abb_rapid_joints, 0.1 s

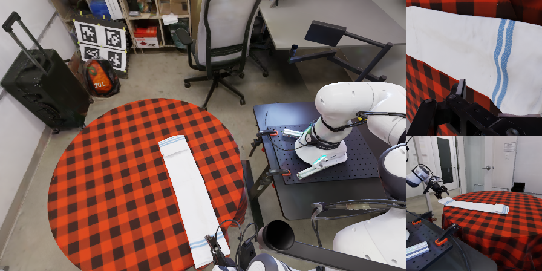R joints 85 64 -43 -97 1 131 36, 499 347 46, 31 -59 -74, -20 72 -66, 87. Camera 528 390 896, -4 -53 -84, -100 8 0
MoveAbsJ [85.5,64.1,-43.1,-97.2,1.2,130.5,35.8], vmax, fine, tool0;
g_MoveTo 87.5;

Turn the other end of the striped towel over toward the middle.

MoveAbsJ [87.1,59.8,-45.3,-102.6,-1.0,132.3,33.6], vmax, fine, tool0;
